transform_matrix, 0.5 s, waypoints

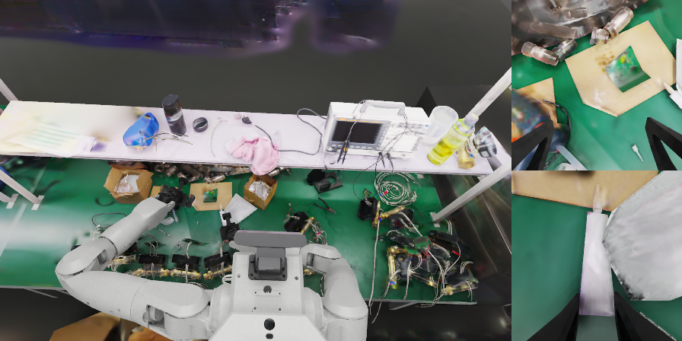R 492 191 18, 61 32 -73, 38 -92 -8, 33. L 595 405 168, 57 -21 -79, -37 -93 -1, 89. Camera -96 46 1502, 55 0 -84, 4 -100 3
right matrix: 0.701 0.378 0.605 0.492 0.226 -0.922 0.315 0.191 0.677 -0.084 -0.731 0.018; gripper: 0.033
left matrix: 0.735 -0.366 0.571 0.595 -0.296 -0.931 -0.215 0.405 0.610 -0.012 -0.792 0.168; gripper: 0.089

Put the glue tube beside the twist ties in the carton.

right matrix: 0.679 0.359 0.640 0.483 0.168 -0.925 0.341 0.157 0.714 -0.124 -0.689 0.101; gripper: 0.000
left matrix: 0.734 -0.366 0.572 0.595 -0.297 -0.931 -0.214 0.405 0.610 -0.012 -0.792 0.168; gripper: 0.090
